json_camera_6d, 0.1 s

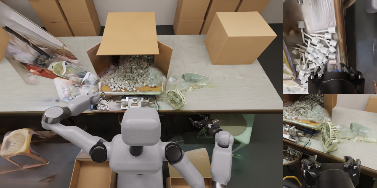R 431 185 1153, -28 -31 91, 93 -33 17, 88. L -441 131 1421, -20 34 92, -13 92 -37, 35. Camera 1307, -2 -54 -84
{"right": {"position": [0.431, 0.185, 1.153], "rotation": [-0.245, -0.892, -0.379, 0.929, -0.328, 0.173], "gripper": 0.088}, "left": {"position": [-0.441, 0.131, 1.421], "rotation": [0.970, 0.198, 0.140, -0.135, 0.920, -0.369], "gripper": 0.035}}

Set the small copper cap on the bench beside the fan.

{"right": {"position": [0.431, 0.185, 1.153], "rotation": [-0.245, -0.892, -0.379, 0.929, -0.328, 0.173], "gripper": 0.087}, "left": {"position": [-0.445, 0.135, 1.438], "rotation": [0.971, 0.192, 0.144, -0.128, 0.921, -0.368], "gripper": 0.035}}
